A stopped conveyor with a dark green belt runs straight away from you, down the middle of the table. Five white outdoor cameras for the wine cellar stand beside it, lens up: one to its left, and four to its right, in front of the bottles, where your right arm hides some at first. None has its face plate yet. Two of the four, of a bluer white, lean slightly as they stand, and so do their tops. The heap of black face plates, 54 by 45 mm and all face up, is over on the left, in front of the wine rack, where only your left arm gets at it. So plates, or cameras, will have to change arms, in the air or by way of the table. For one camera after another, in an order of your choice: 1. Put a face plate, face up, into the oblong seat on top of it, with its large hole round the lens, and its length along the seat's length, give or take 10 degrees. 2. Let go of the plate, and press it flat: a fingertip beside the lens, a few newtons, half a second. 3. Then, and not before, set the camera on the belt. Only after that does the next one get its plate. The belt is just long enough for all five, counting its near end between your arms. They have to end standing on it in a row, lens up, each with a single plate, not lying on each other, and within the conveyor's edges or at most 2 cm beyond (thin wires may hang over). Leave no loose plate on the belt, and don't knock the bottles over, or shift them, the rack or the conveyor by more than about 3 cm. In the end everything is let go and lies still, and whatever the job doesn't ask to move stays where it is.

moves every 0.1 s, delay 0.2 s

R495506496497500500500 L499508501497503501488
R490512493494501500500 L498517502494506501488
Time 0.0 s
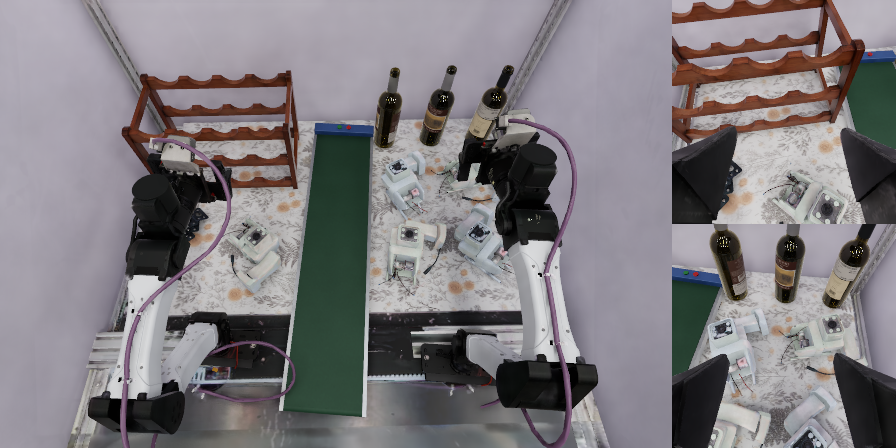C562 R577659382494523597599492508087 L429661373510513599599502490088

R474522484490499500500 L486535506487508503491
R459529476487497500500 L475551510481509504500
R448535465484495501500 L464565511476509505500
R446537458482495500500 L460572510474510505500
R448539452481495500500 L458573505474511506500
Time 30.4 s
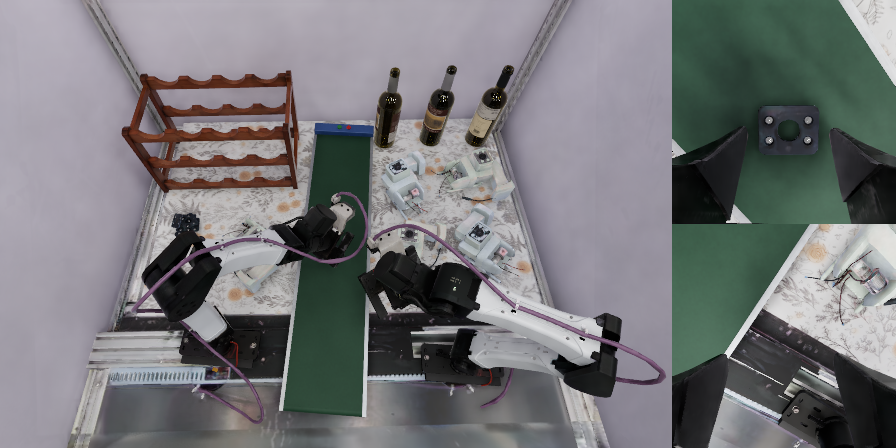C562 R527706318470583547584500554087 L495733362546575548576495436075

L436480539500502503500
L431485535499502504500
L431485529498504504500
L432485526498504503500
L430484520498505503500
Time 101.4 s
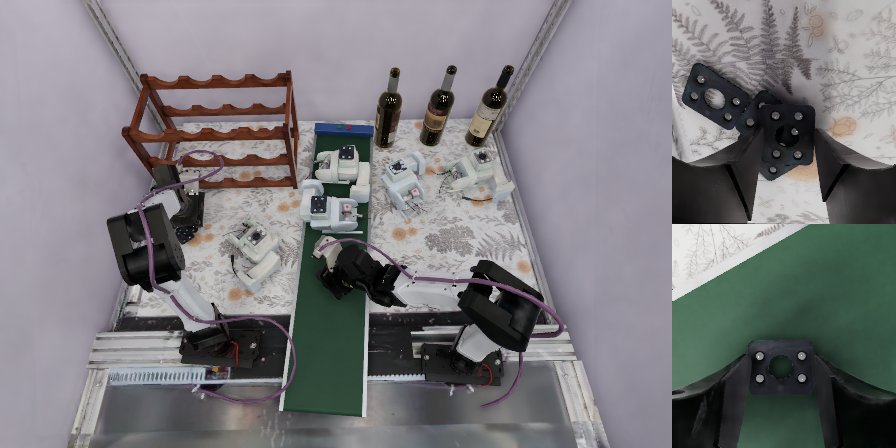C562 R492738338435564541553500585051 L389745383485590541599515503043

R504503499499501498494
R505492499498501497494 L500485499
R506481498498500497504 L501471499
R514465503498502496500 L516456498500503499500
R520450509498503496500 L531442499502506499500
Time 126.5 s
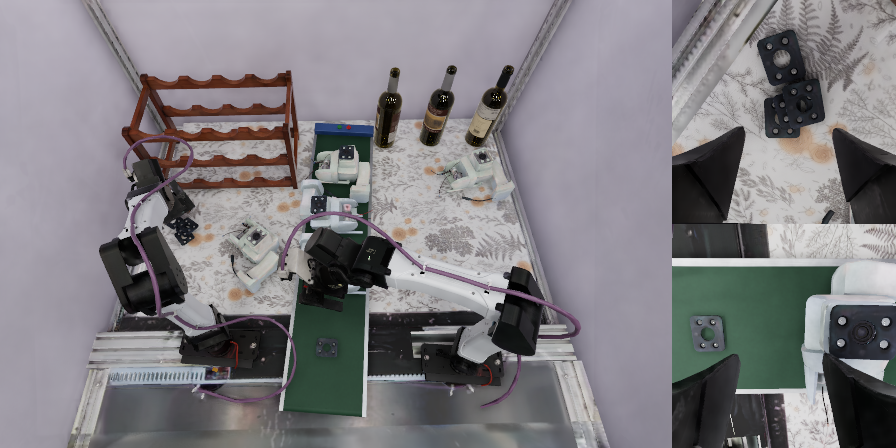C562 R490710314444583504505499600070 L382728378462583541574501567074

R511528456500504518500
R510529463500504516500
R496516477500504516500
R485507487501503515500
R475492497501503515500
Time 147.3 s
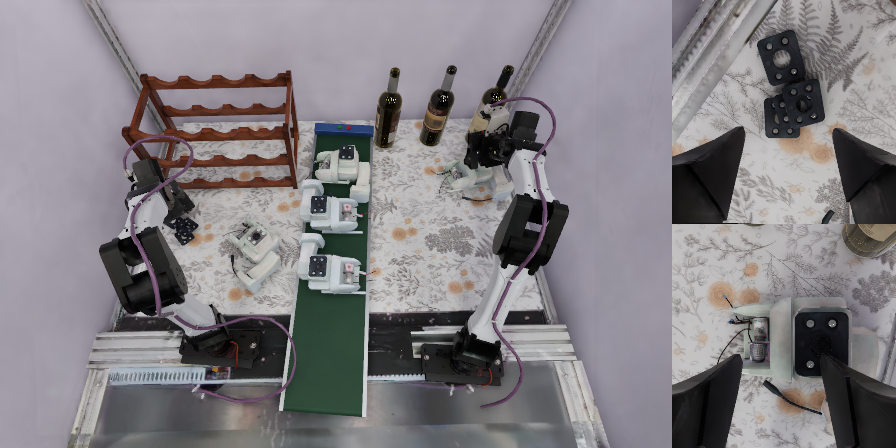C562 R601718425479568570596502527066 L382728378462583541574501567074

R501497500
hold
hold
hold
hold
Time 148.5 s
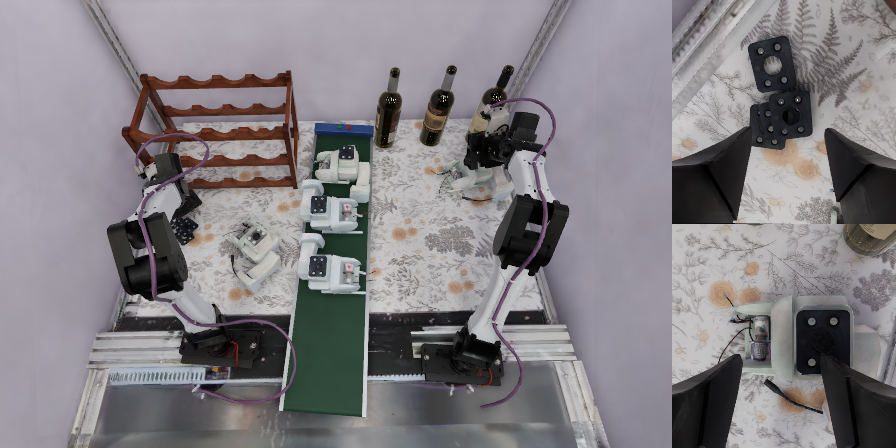C562 R601719424479568571596502527066 L386737385450582528564513575061

R494553475481502505500 L486517495499493504500
R495553475481502505500 L488513493499495503500
R495553475481502505500 L491513491498496502500
R495553475481502505500 L493513490497496502500
R495553475481502505500 L495512490496497502500
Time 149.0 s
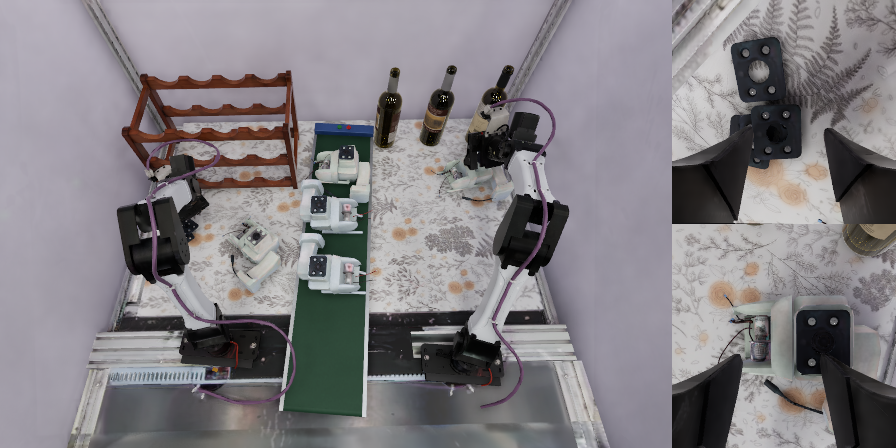C562 R601719424479568571596502527066 L385742386447581525561515578061

R497525489491501502500 L495512491496497502500
R500499502501499499500 L495512490496497502500
R500487502501499499512 L496511491497497501500
R500476501501499499512 L497508493498498501500
R512478507501499499509 L497502497
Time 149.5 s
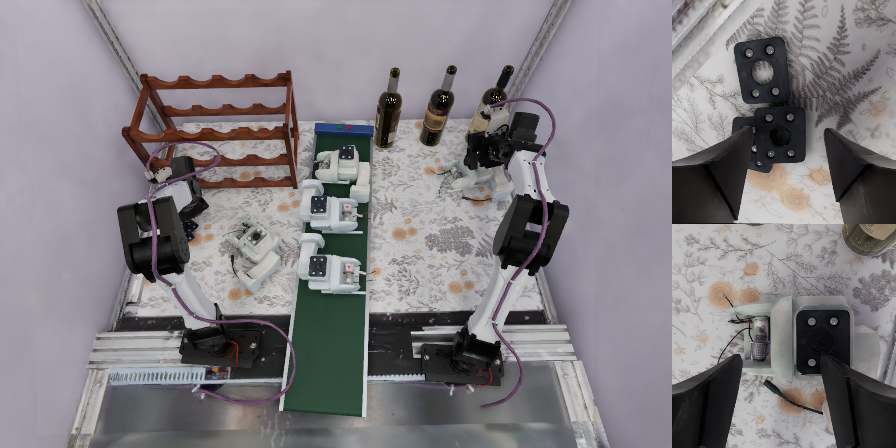C562 R601719425479567571596502527069 L384745384446581522559518578061

R525481516502500499500
R532495523505500498500
R533517523504500498500
R520539511500499499500
R506541508500497499500
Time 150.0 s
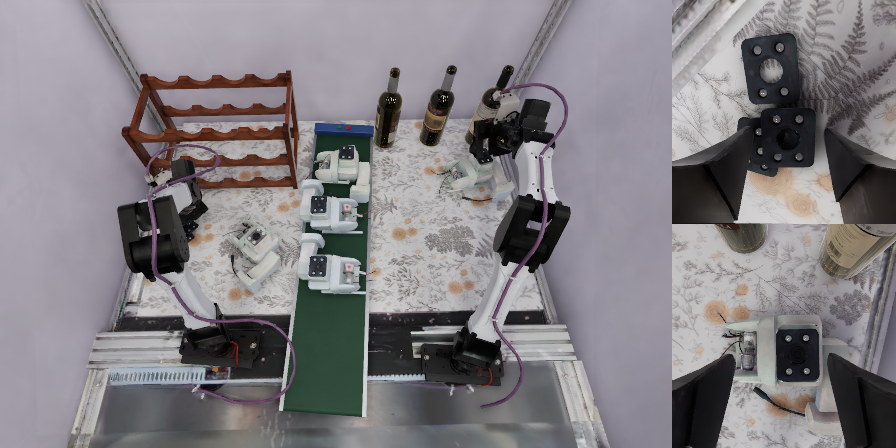C562 R607712429481565573597500524078 L383745383445581522558518579061

R496527506502496499500
R495517505502496499500
R496506508504496498500
R496499510505496498500
R496499509504496498500
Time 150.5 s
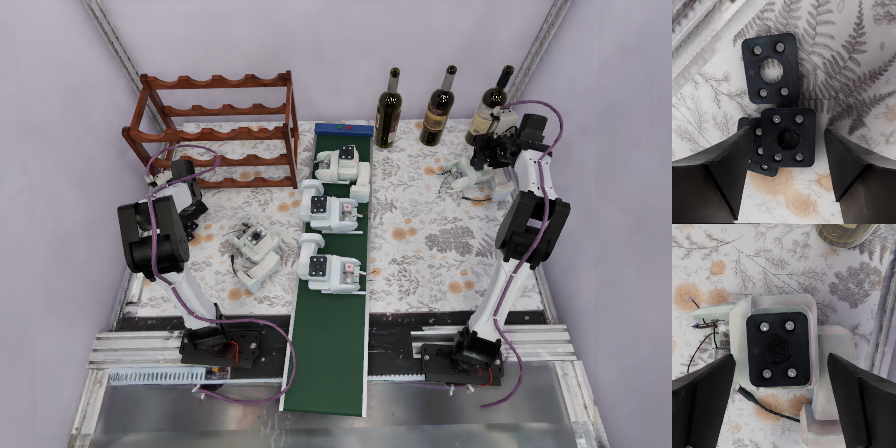C562 R609724428481569570597503523078 L383745383445581521558518579061

R496499508504496498500
R496499508503496498500
R496499508503496498500
R496499506503496499500
R496499506502497499500
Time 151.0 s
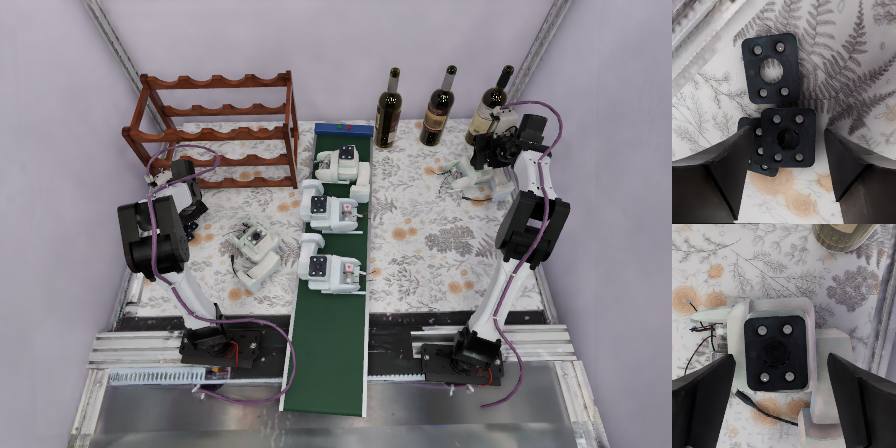C562 R610724429482568571597501523078 L383745383445581521558518579061

R497500504
R499501503
R500501502
hold
R501498501
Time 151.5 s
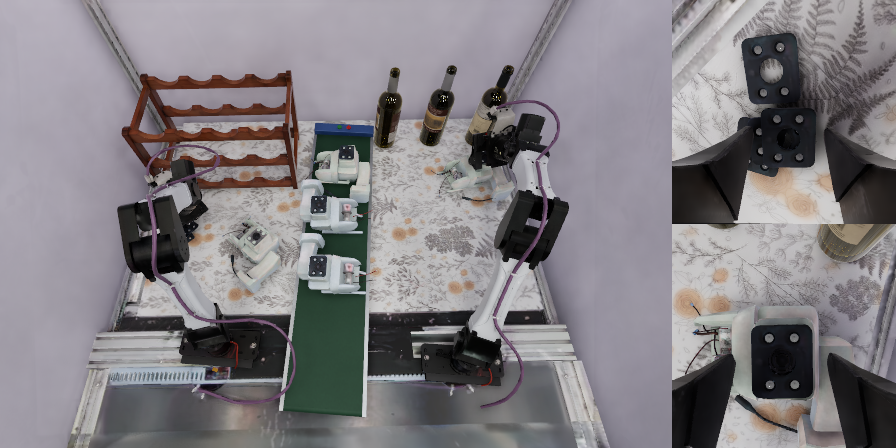C562 R608724430480567572596500526078 L383745383445581521558518579061

R501496501
R501497500
R501498500
hold
hold
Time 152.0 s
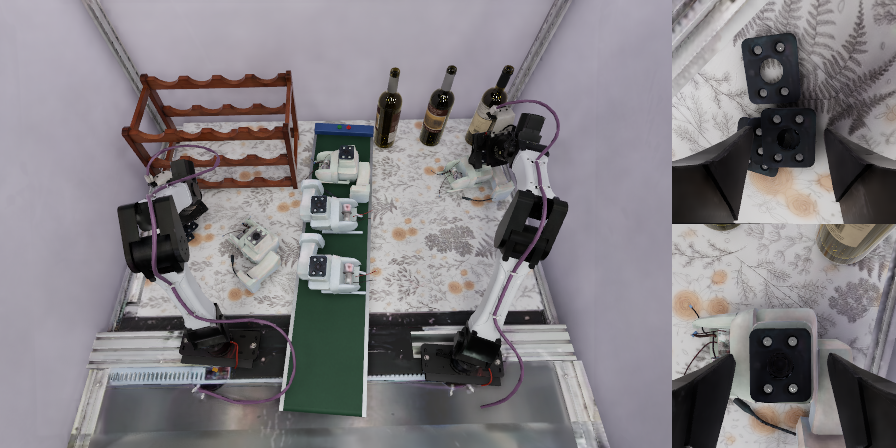C562 R608724430480566572596500527078 L383745383445581521558518579061

hold
hold
R500501498500500501460 L501501500
R500501498500500501460 L500503500499500499500
R500501498500500501460 L500503500499500499460
R500501498499500501460 L500502500499500499460
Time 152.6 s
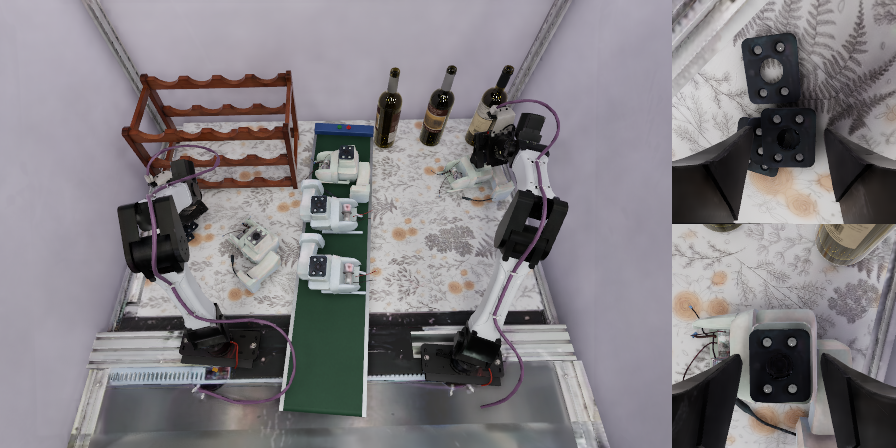C562 R609724431480566573596499527050 L383745383445581521558518579061

R500501498499500501460 L501502501499500499460
R500501498499500501460 L501502501499500500460
R500501498 L501502501499500500460
R500501498 L501502501499500499460
R499501498 L501502501
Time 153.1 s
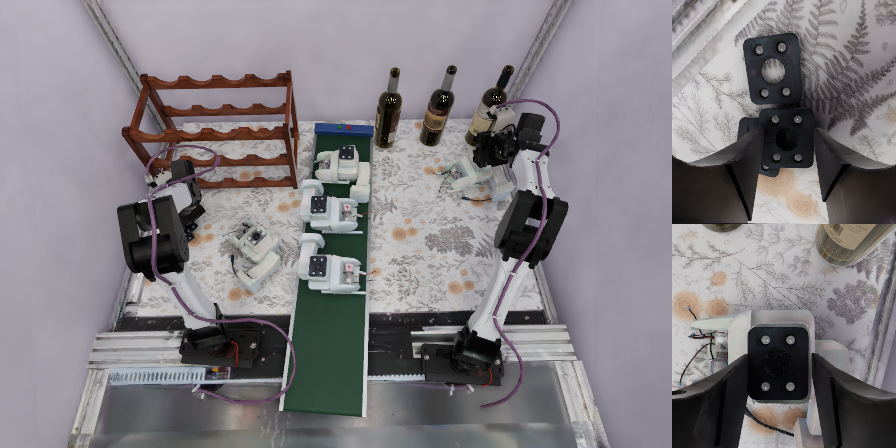C562 R609724431480566573596499527050 L383745383445581521558518579043

R499501498 L501502501
R498472501504500500490 L502487502500501500490
R498443503508499499490 L502472503500502499490
R490424502508499499490 L518460499500512498490
R484406503510500498490 L533451497500522497490
R467404497511501498490 L554443489502536496490
R447411487509501498490 L569440483503547495490
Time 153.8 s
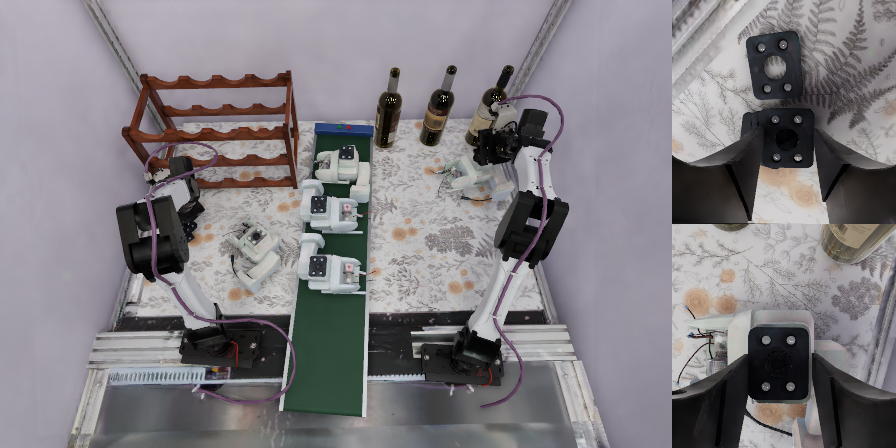C562 R608716430479567572596501527050 L385740382448583522562519576043

R432416474507501498490 L575448471501554494490
R428420468506501498490 L574456464500556494490
R434425463505503498490 L569466460499556495490
R443430460504505498490 L567474457498557495490
R450430458506506498490 L563483454498558495490
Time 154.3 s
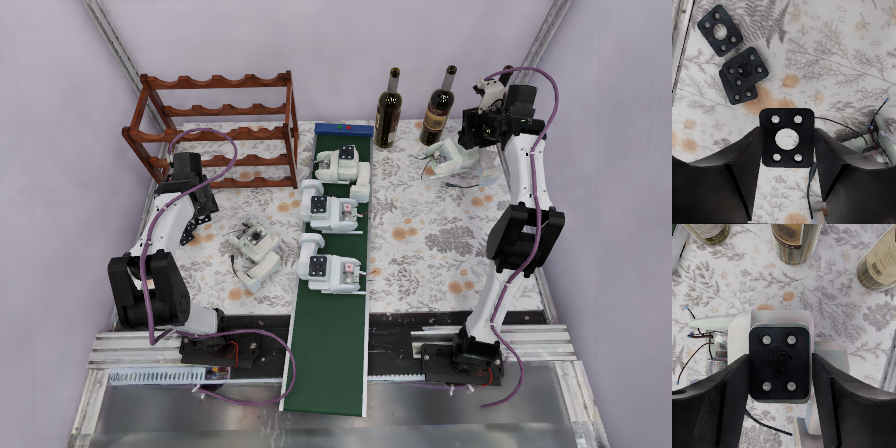C562 R585694423474564572595502532050 L407718377471582549592510537043

R452427456507506498490 L559489452498558494490
R450429454508507498490 L554497450498557494490
R449431453509507499490 L551501449498556494490
R447442451509507499490 L544503456498549495490
R447451450509507500490 L538504463499543496490
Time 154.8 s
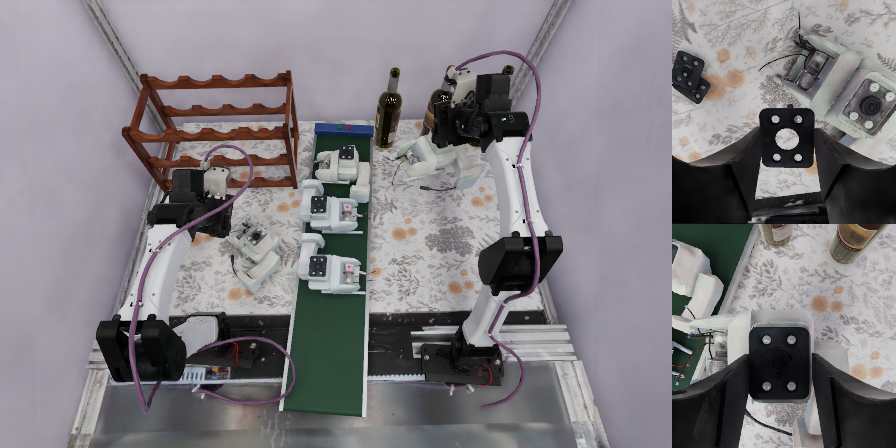C562 R558673405473565571594502533050 L427710360513582555596504471043

R449461447509508501490 L529506479499531496490
R450471445508508501490 L523510490499521497490
R454481442506509502490 L518510498499513497490
R458484442506510502490 L515509501499508498490
R465486439506510502490 L511506502500506498490
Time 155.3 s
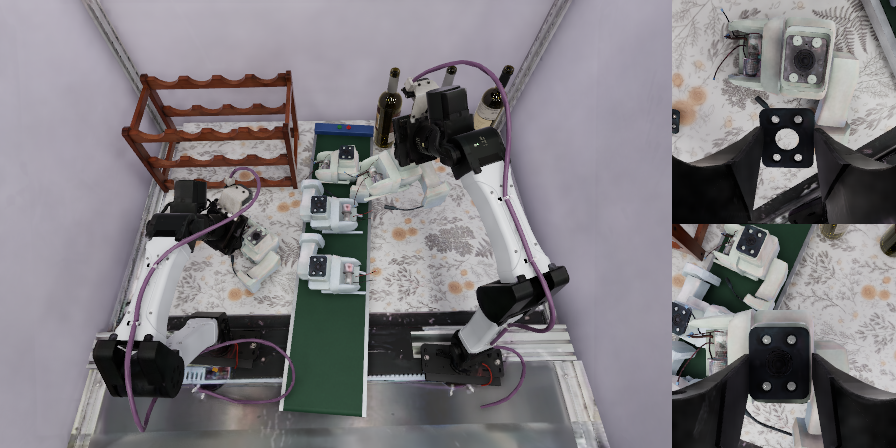C562 R534664384470564571593502537050 L435711352531583546582502443043

R471486436507511502490 L509503502501504498490
R478487433507511503490 L507502503502504498490
R483488432507512504490 L507502503502504498490
R487492433507512505490 L507502503502504498490
R488496434508513505490 L507501502502503498490
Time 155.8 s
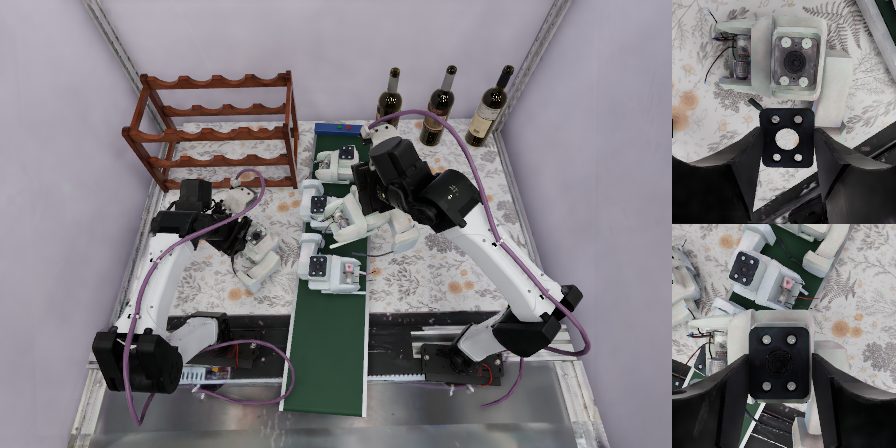C562 R514665354468566568591503541050 L436712352532584543580500440043

R488506436507512505490 L506501501502503498490
R488513439507512505490 L504500501
R487525444507513505490 L502499501
R486533447508514505490 L500498501
R486543462508522505490 L500498500
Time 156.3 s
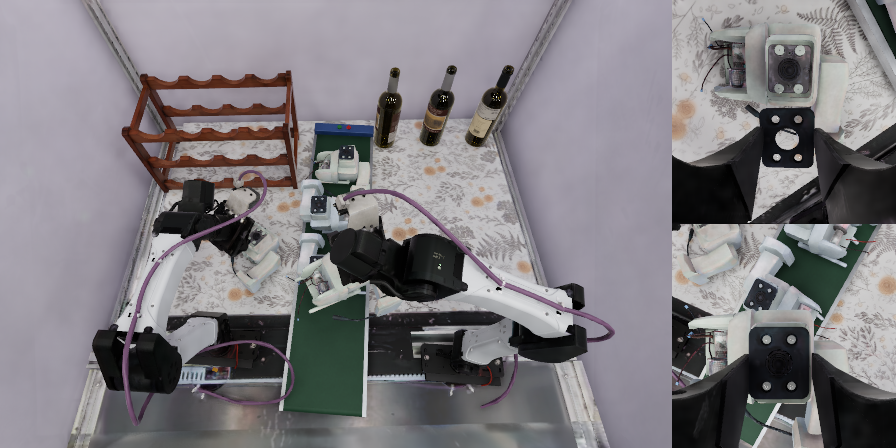C562 R503671320465568565590505544050 L438713353535583543578499438043

R486550476509529505490
R488556503510538503490
R491558521512543502490
R497548530511536501490
R502538532511527500490
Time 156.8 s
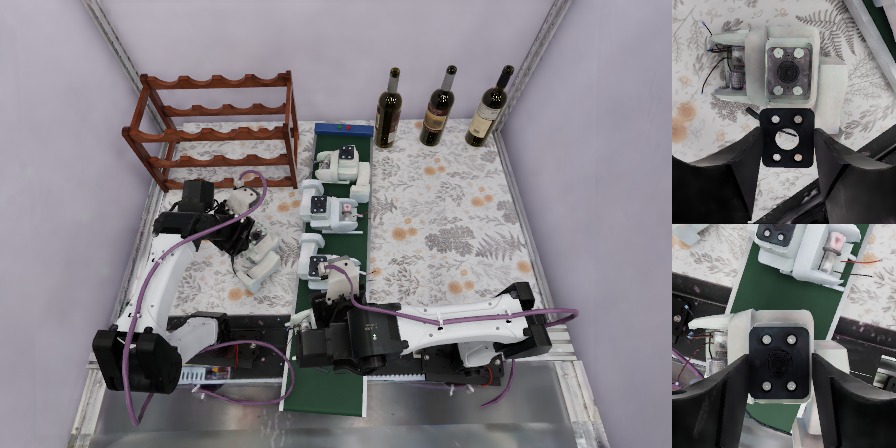C562 R496696302485571569598502519050 L438713353536583544578499437043

R508519530510517499490
R509508524509510498490
R506501518509505498490
R506499514509502497490
R507497513509501497490
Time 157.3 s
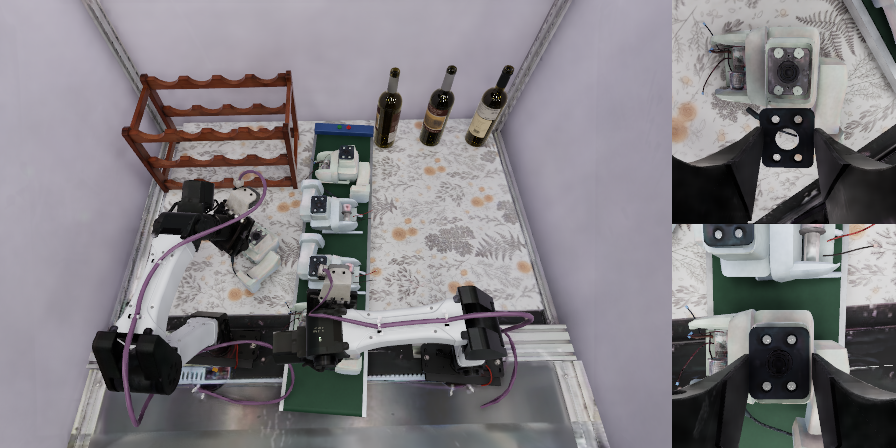C562 R495709307503571570600501496050 L438713353536583544578500437043

R507496513509500497490
R507496513509500497490
R506495513509500497490
R505494513509500498490
R504493513509500498490
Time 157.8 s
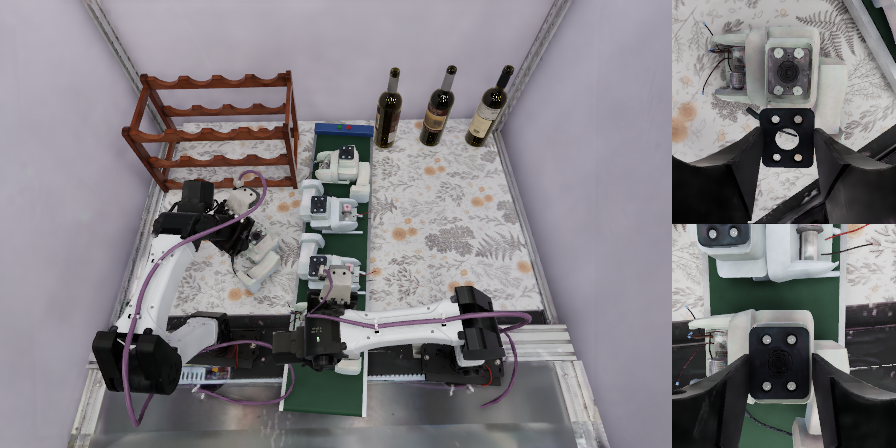C562 R496710307504571570600500494050 L438713353536583544578500437043

R504493512508500498490
R503494509506500498490
R502495506504499499490
R501497503
hold
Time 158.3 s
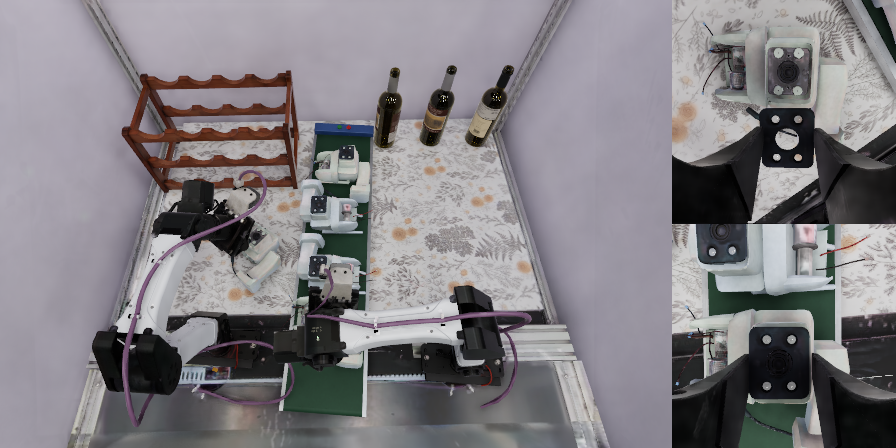C562 R497708310505566575600499494050 L438713353536583544578500437043

hold
hold
hold
R497506501
R494511503500499501490
R493516504
